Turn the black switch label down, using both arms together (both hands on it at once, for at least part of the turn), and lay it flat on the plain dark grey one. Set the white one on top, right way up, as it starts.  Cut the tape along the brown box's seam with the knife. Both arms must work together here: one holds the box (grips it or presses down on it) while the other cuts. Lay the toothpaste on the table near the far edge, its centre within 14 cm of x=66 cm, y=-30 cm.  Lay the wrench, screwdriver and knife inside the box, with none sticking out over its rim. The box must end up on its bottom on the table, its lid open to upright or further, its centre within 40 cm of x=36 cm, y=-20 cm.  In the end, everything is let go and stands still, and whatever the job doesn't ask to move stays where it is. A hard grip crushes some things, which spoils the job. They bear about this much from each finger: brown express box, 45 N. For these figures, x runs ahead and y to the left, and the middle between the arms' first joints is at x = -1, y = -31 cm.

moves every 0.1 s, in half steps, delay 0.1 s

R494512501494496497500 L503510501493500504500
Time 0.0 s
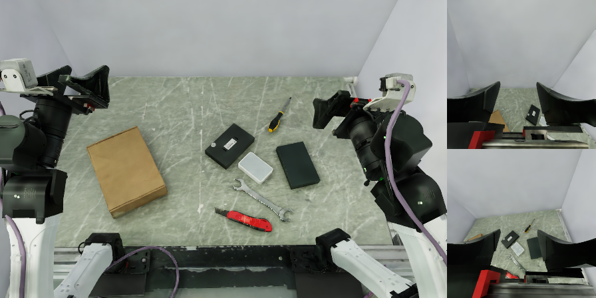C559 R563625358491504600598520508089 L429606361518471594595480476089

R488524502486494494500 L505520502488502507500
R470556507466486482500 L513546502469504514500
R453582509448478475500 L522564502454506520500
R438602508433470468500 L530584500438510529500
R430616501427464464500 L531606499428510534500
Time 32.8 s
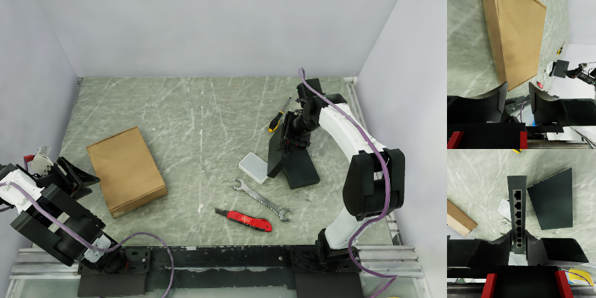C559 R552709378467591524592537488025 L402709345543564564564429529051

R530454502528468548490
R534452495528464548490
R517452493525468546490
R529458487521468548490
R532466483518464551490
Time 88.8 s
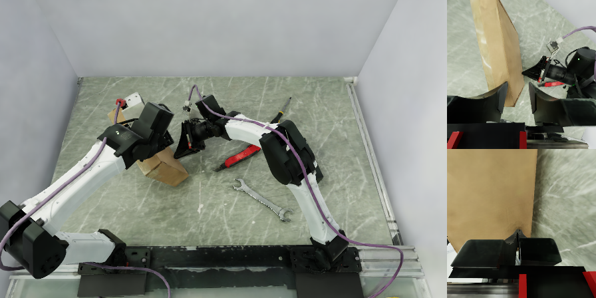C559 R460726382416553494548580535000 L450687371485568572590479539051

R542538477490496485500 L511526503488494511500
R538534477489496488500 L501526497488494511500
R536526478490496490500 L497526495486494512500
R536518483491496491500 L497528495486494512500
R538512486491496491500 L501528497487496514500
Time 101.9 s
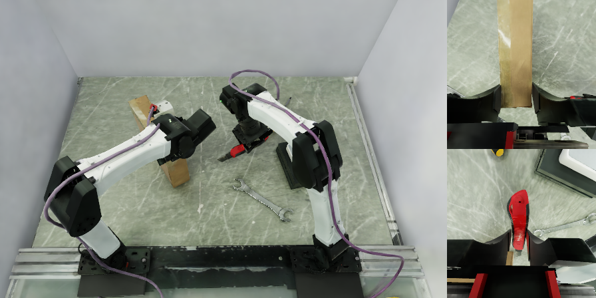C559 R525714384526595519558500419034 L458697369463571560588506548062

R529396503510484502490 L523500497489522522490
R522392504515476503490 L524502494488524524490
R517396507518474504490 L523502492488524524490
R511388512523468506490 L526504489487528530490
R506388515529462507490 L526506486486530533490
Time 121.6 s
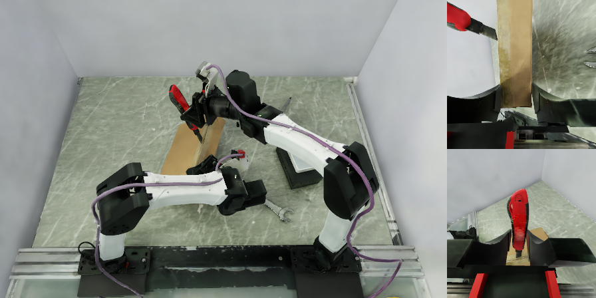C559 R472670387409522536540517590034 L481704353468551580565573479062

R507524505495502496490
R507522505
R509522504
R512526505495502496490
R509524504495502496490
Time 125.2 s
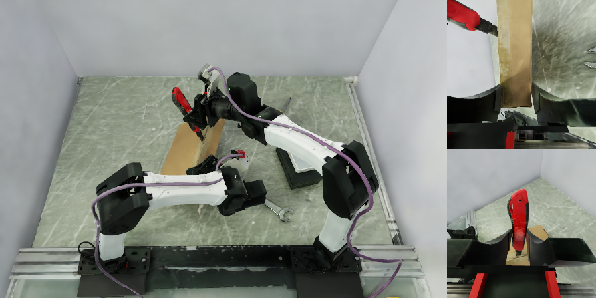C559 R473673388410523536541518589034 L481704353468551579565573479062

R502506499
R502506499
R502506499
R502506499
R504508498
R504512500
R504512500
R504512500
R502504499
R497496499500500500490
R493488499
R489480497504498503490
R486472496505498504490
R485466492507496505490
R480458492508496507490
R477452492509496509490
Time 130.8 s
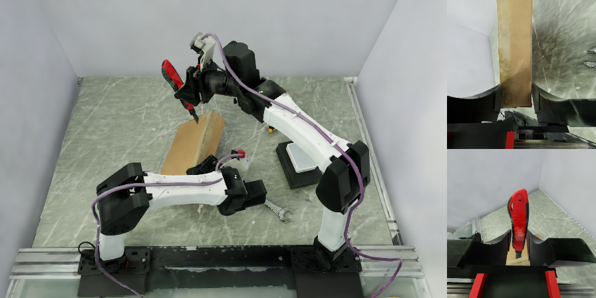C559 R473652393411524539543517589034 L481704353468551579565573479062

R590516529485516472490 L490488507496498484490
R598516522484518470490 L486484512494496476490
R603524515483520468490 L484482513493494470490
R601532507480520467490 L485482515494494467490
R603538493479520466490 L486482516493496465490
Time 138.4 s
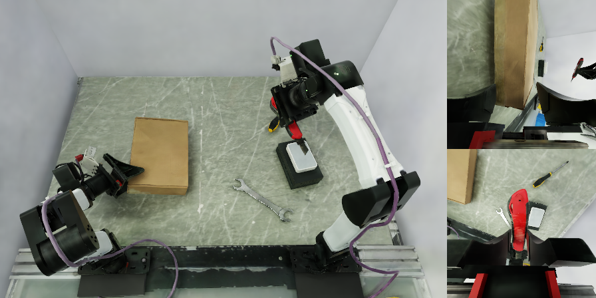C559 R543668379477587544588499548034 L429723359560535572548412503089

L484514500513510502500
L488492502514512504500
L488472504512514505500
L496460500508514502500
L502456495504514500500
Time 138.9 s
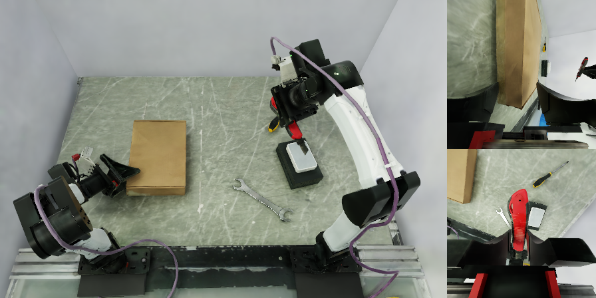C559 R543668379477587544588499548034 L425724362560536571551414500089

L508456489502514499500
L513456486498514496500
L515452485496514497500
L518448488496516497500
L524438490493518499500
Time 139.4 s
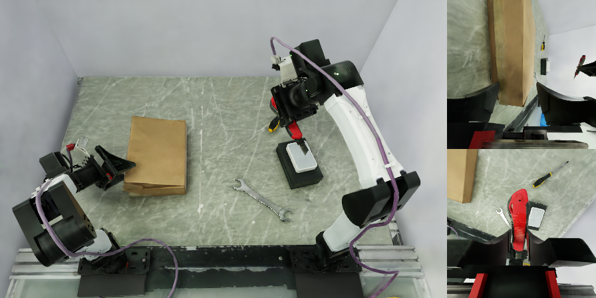C559 R543668379477587544588499548034 L423714363563538568554416498089

L529432491491520500500
L533440489489520501500
L533452485488518502500
L525476480488512499500
L521492480490508498500
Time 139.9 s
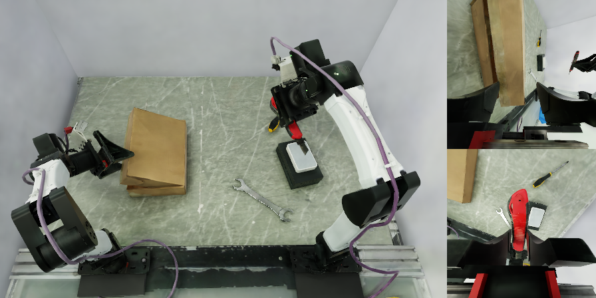C559 R543668379477587544588499548034 L425703365567542562556417495089

L516502480492506498500
L514502484495506498500
L513502486497506499500
L512500489
L509500491
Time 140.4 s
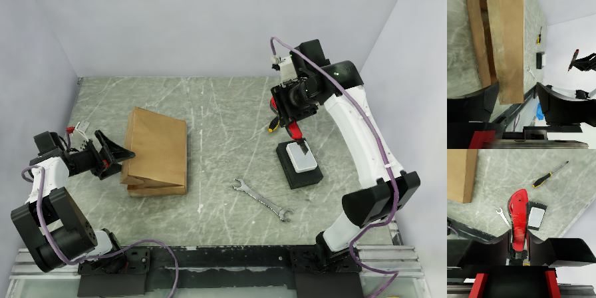C559 R543668379477587544588499548034 L427704363568543559555416497089

L506500494
L503498496
hold
hold
hold
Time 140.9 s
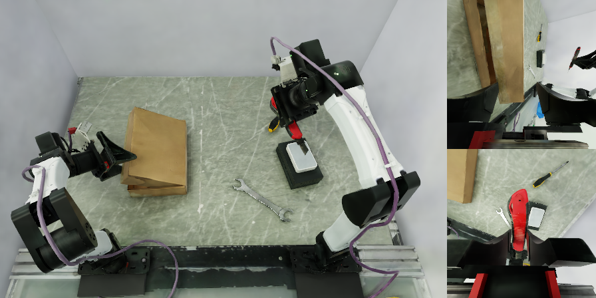C559 R543668379477587544588499548034 L427704362569543558555416497089

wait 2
L506486503501502502500
L512476505499504503500
L527452508494508506500
L537438510489512508500
L548432509482512509500
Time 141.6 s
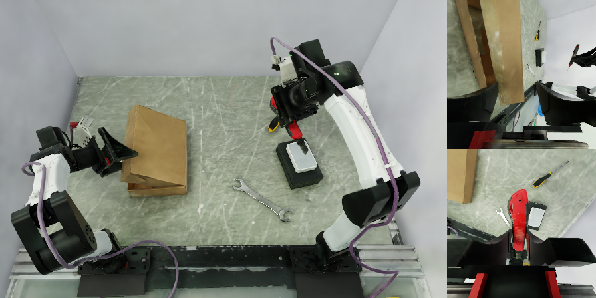C559 R543668379477587544588499548034 L431697364571544555557419492089

L553434506480510509500
L556446499475504509500
L558452498475500509500
L563456498478496510500
L566458501482492512500
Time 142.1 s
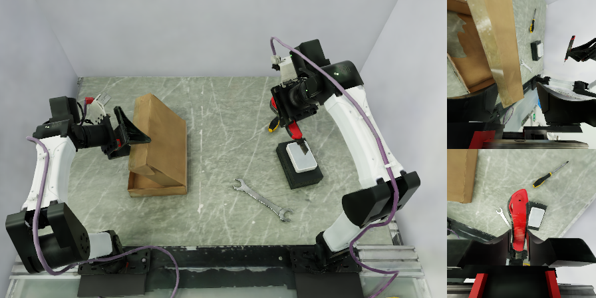C559 R543668379477587544588499548034 L444683366573552544562422489089

L569462502484490513500
L569464506487486514500
L541482510489484508500
L542486514491482509500
L546488518492480511500
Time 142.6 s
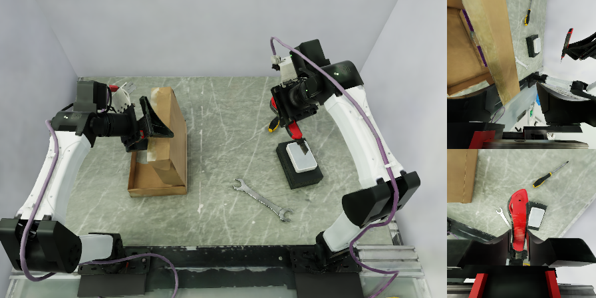C559 R543668379477587544588499548034 L458675364571558540566425491089

L536488521497484511500
L552486525500486509500
L554496533498482510500
L541502535498482510500
L556502533500484509500
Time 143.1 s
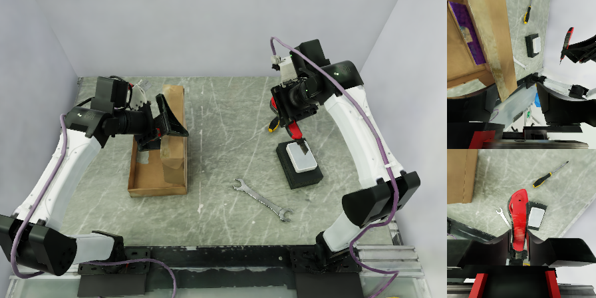C559 R543668379477587544588499548034 L470672362568563538570429492089

L550502539502482508500
L546502539504482507500
L549504540504486507500
L540506540506484506500
L535504540505484504500
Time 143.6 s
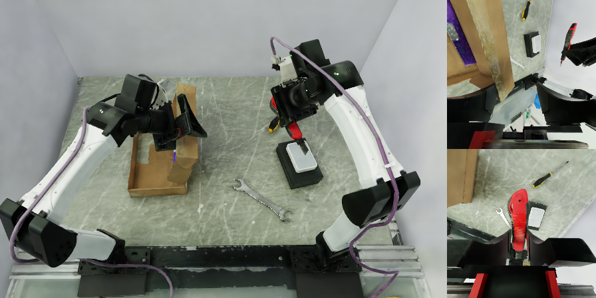C559 R543668379477587544588499548034 L480673363564567538574433494089

L531504538506484503500
L527502538506486503500
L520502537507486501500
L520502537507488501500
L519502535507488501500
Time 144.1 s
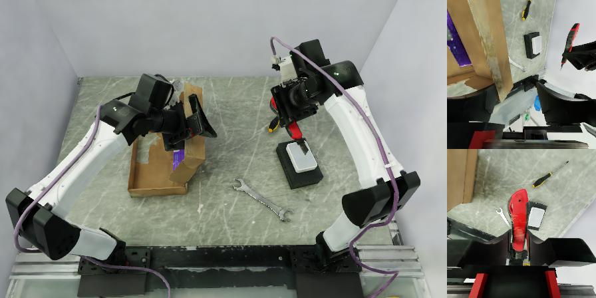C559 R543668379477587544588499548034 L484673363562569538576435495089

L523502535507488501500
L525502534507488501500
L518500534507488501500
L512500535507488501500
L506498533506490499500
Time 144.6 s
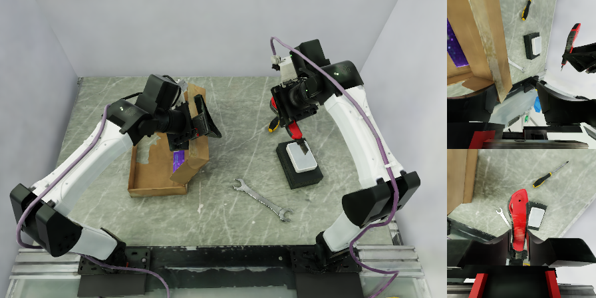C559 R543668379477587544588499548034 L487674364560570539577436496089

L506498533506490499500
L505498531506490499500
L505498531506490499500
L505498527506492499500
L504498520506494499500
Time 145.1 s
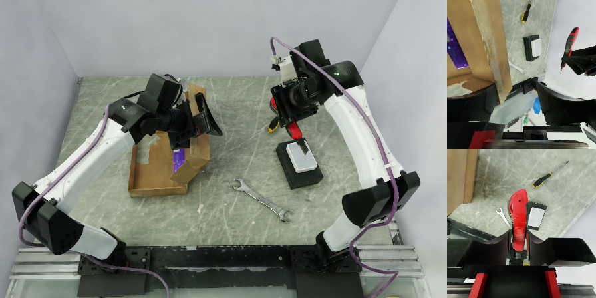C559 R543668379477587544588499548034 L488674366559569542577436497089

L502498512
L501498506
hold
hold
hold
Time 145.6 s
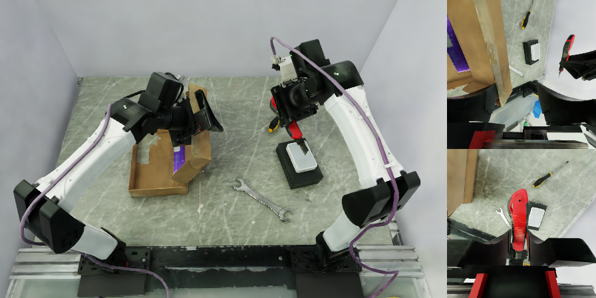C559 R543668379477587544588499548034 L488674368559568544577436497089

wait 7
L485502497
L473502496
L444502496
L418504492
L398520496500500509460
L398536496500502516460
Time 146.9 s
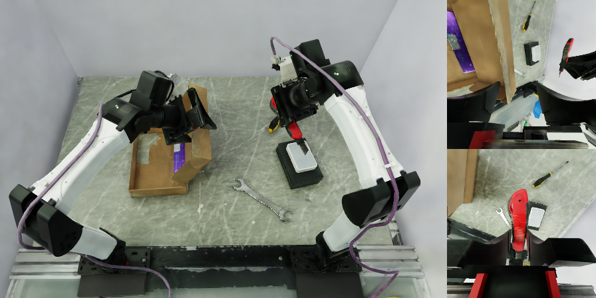C559 R543668379477587544588499548034 L479673370558566547576435497078

L396578506500502530463
L389612516499502541490
L378640527500500550493
L374644540506498554500
L384634546511498551500
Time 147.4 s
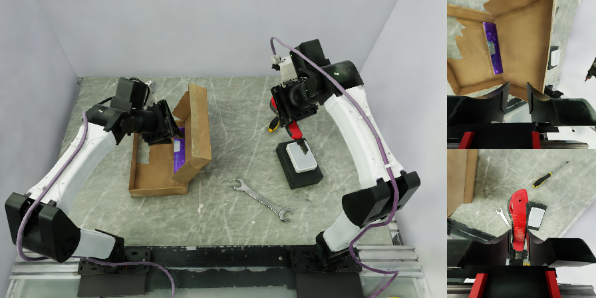C559 R543668379477587544588499548034 L460689374543576548587451498041

L394628548509496547500
L419594539509498538500
L436566532509498529500
L457536521508500519500
L469522510504498512500
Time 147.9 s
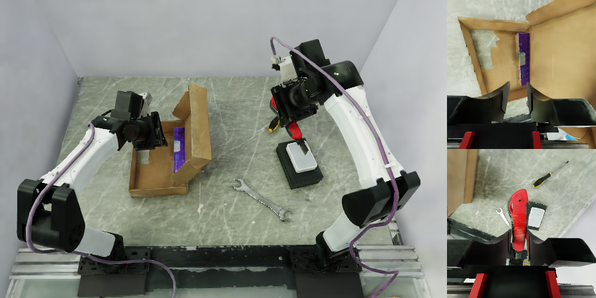C559 R543668379477587544588499548034 L448705380528580553595469496041

L476520502498498508500
L479520495495498507500
L480522492494498506500
L482522492494496506500
L484520491494496506500
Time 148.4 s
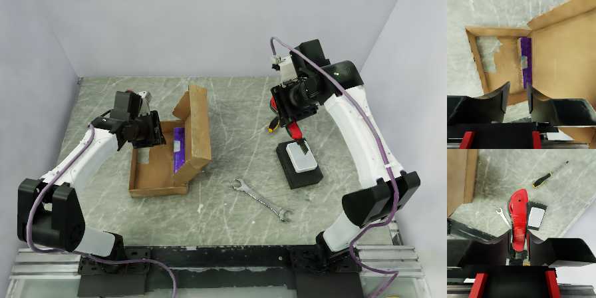C559 R543668379477587544588499548034 L446705381527580554596471496041

L489516492495498503500
L495508496
L498504496
L500502496
L502502495
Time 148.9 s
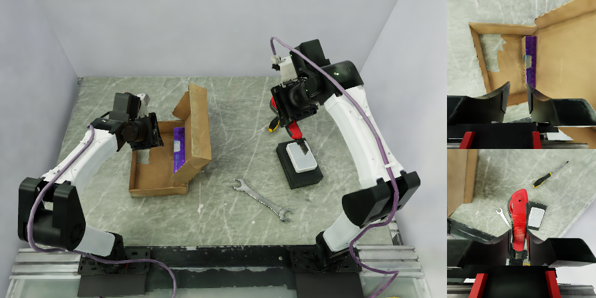C559 R543668379477587544588499548034 L444707381525581553596472497041

L502502495
L501500497
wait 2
L506508503496500500500
L512516510495500498500
L525532521488500495500
L535540531486500491500
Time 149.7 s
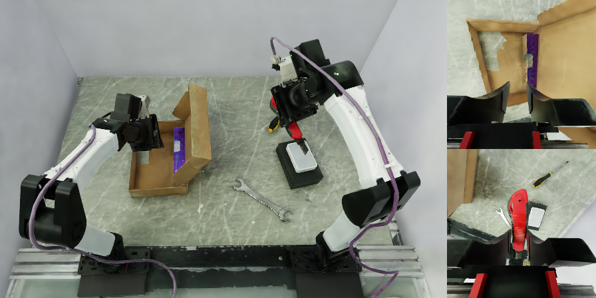C559 R543668379477587544588499548034 L444711380524584549596473499041

L543538543487500489500
L552530551492500484500
L558518553498502483500
L556512549500502484500
L547502541503502485500
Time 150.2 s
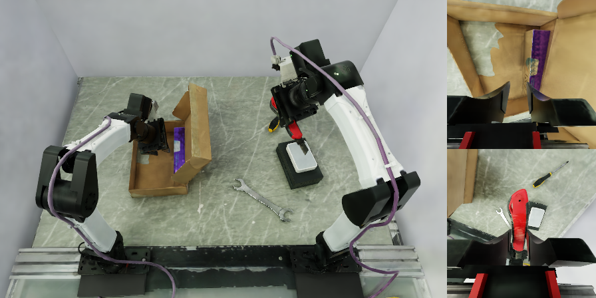C559 R543668379477587544588499548034 L449724385526589537596471504041

L539498536504502486500
L535496531507502487500
L531492529508502489500
L528492526509502491500
L526494523509502491500
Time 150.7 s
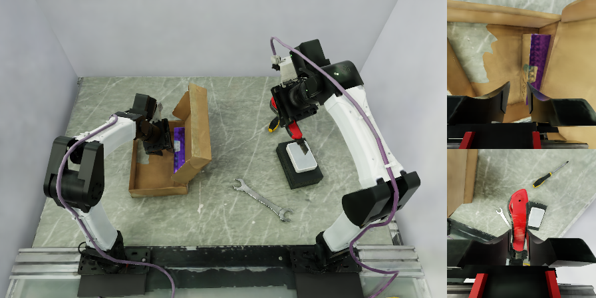C559 R543668379477587544588499548034 L450727386528589536595469504041

L525500521509502491500
L526500518507500492500
L524506515505500493500
L521514509503500494500
L519516506502502495500
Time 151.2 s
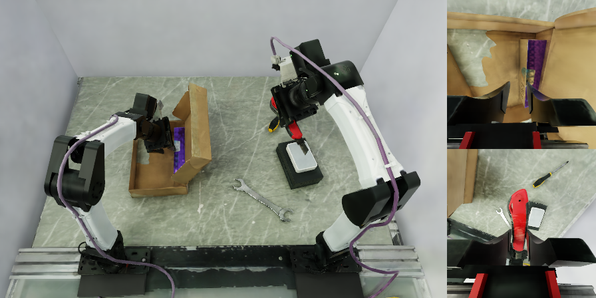C559 R543668379477587544588499548034 L451727389529588539594467503041

L518514504
L518512504
L517512502
L517510502
L517510502
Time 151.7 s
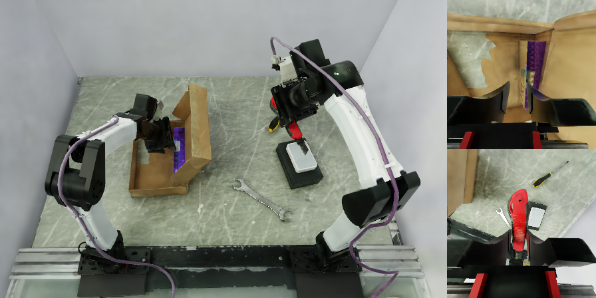C559 R543668379477587544588499548034 L451728389530587539594467503041

L516510500
L512510498
L509510495
L505510493
L502510492
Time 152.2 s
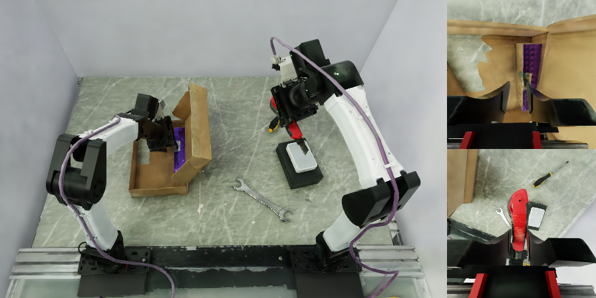C559 R543668379477587544588499548034 L453728390531586541594465502040

L502510490
L500508491
L500508491
L499508489
L499508489
L500508491
L499508489
L493508490
L487508489
L480508488
L470508487
L463508486
L458508484496500505500
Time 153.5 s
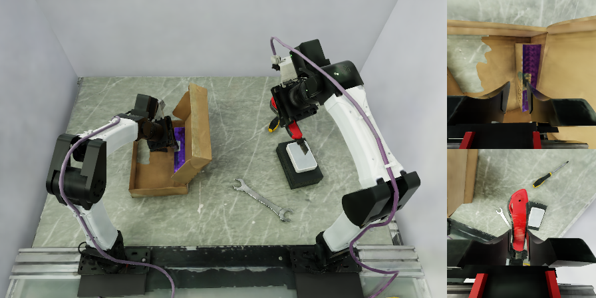C559 R543668379477587544588499548034 L453728390534585541593462501040

L452506483495500507500
L447506481496500509500
L438506481495500512500
L432506479493498513500
L422506478494498514500
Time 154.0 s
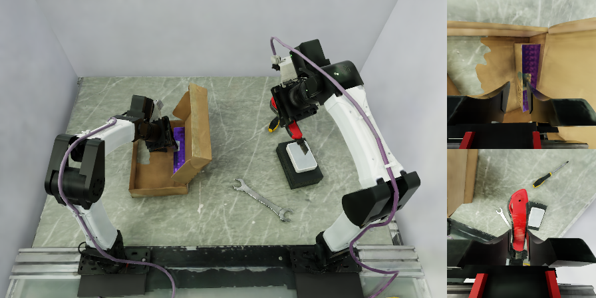C559 R543668379477587544588499548034 L453728391539583541591458499041

L415506477493496517500
L408508477494496519500
L407508475492496520500
L419496475493498517500
L433480477496500514500
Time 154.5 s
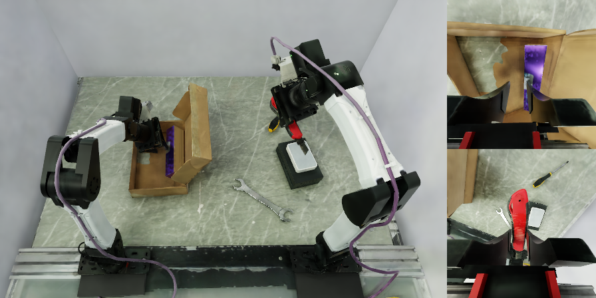C559 R543668379477587544588499548034 L441731389534585539593462503041

L460448485500502509500
L478420493503502505500
L494394494513500507526
L507370496523496508526
L518366488533492512519
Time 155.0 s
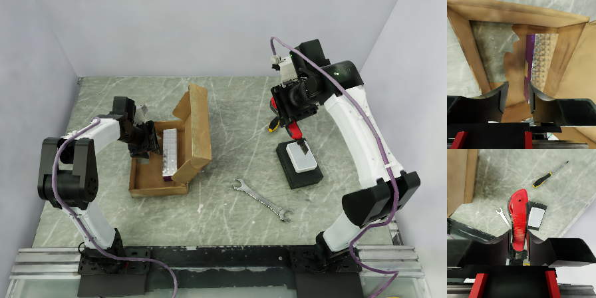C559 R543668379477587544588499548034 L439726385531588536594466504065

L532370476535490515500
L528398471530488513500
L514424472523486513500
L493452483514484509500
L482468492508486507500
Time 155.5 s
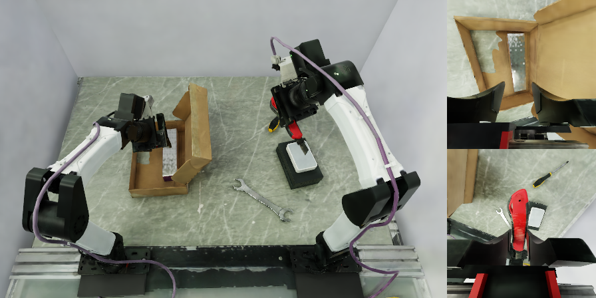C559 R543668379477587544588499548034 L447711381526582550596471498066

L478472496506488503500
L480472497506492503500
L483470498506494503500
L483470498508494502500
L487470500507496501500
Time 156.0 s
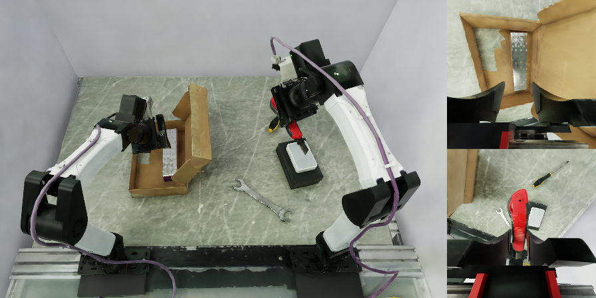C559 R543668379477587544588499548034 L446710380523583551596473501066

L490476503507496501500
L495488503
L496498505
L497498504
L500498504
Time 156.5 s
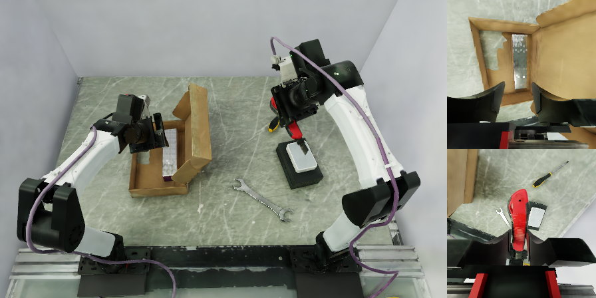C559 R543668379477587544588499548034 L445707380522581554596473501066

L500498504
L500498504
L500498504
L500498504
L500498504
L500498504
L500498504
L504506512508498502500
L507516517514496506500
L512534527527492513500
L517556532534490518500
L523562531537490519500
L522552541542490516500
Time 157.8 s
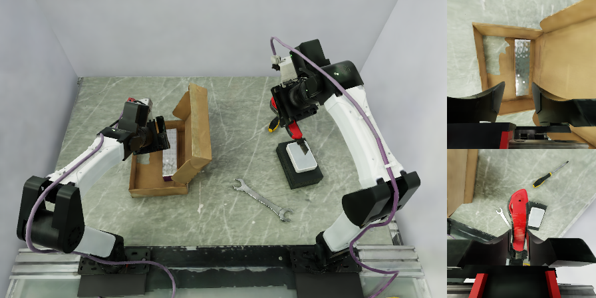C559 R543668379477587544588499548034 L446714382514577563598480502066

L515542542535490511500
L513542534526492506500
L512530523517494502500
L511524512513496500500
L511516503509500500500
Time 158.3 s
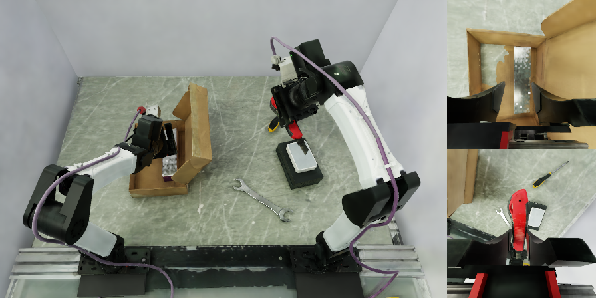C559 R543668379477587544588499548034 L448721387508568573599484505066

L510516497
L508526494
L509536491
L508548489
L510550488
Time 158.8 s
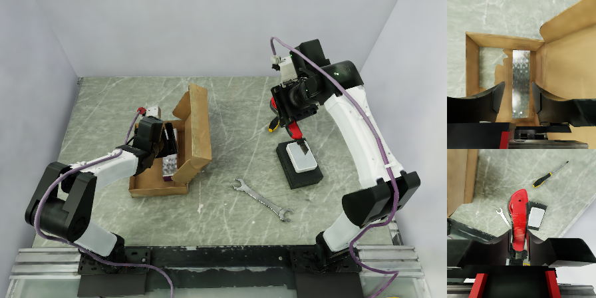C559 R543668379477587544588499548034 L448724388508566574599483505066

L508538489
L509532491
L509528491
L509532491
L507534487
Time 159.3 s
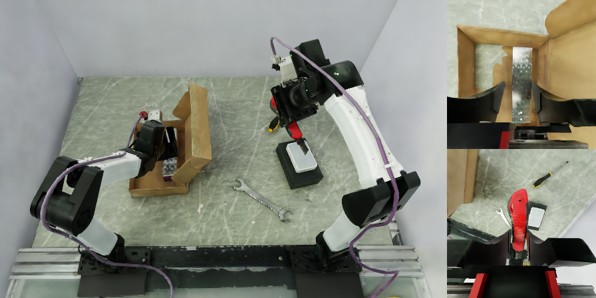C559 R543668379477587544588499548034 L449727389508566575598483504066

L507534487
L507534487
L507530487
L506526486
L506520486
